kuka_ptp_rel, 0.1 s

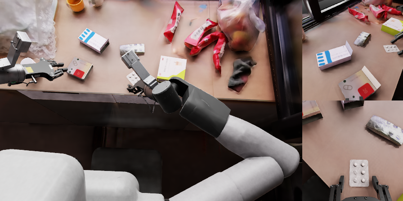R joints 69 63 -77 -124 100 48 -29, 423 -90 15, 48 40 -78, 66 -75 1, 58. L joints -112 81 121 -116 -75 27 -21, 447 190 63, 48 -60 -64, -79 -62 -1, 21. Camera 109 -156 758, 31 1 -95, 5 -100 1

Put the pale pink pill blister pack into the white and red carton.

R: PTP_REL {A1 -0.03, A2 0.10, A3 0.01, A4 0.08, A5 -0.12, A6 -0.08, A7 0.43}
R: GRIP(52.3)
L: GRIP(20.2)
